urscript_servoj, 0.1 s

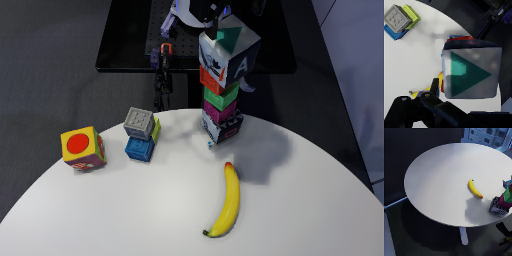R joints 11 -34 -4 -155 -3 121 -26, 351 41 341, 0 0 -100, -58 81 0, 88. Camera 673 -19 615, -45 -1 -89, -2 100 0
servoj([0.1890, -0.5912, -0.0768, -2.7029, -0.0441, 2.1091, -0.4582])
rq_move(0)

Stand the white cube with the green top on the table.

servoj([0.1877, -0.5851, -0.0764, -2.7125, -0.0475, 2.1233, -0.4576])
